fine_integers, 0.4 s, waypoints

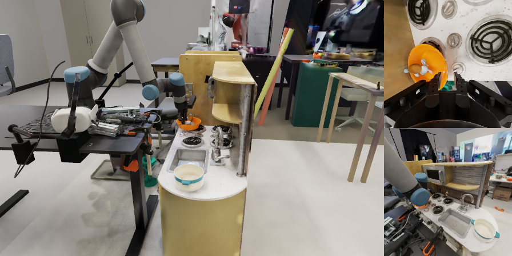R 498 215 101, 6 37 -93, -16 -91 -38, 30. Camera 719 -1146 601, -12 92 -37, 99 13 0
49828,21524,10079,-27439,2379,-425,2968

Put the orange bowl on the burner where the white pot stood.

50064,23686,5219,-27446,2384,-416,3012
